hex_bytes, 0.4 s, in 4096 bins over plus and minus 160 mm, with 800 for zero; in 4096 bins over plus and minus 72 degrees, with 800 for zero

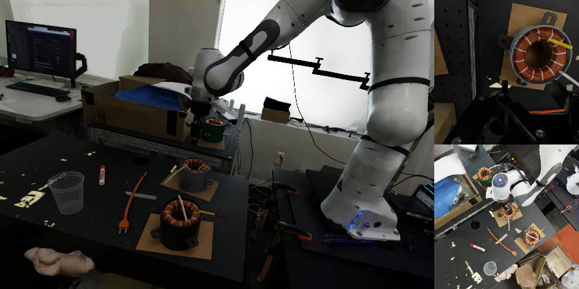R -26 377 784, -1 100 -1, -14 -1 -99, 62. Camera 572, 7 44 90, 99 -16 0

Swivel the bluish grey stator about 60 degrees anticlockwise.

8017FD8098018047F94C4
